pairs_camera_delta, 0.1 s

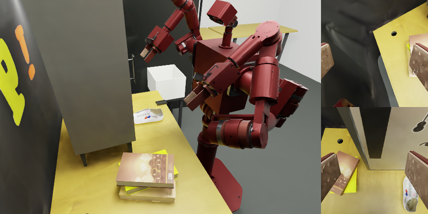R -69 -234 937, -64 74 22, -35 -53 77, 63. L 88 -14 591, -72 68 15, 1 -21 98, 74. Camera 912, 0 -83 -56

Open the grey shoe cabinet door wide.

R: position x=-7 y=+2 z=-1 rotation rx=+0.1 ry=+0.5 rz=-0.1 grip=-1 | L: position x=+0 y=+0 z=+0 rotation rx=+0.0 ry=+0.0 rz=-0.1
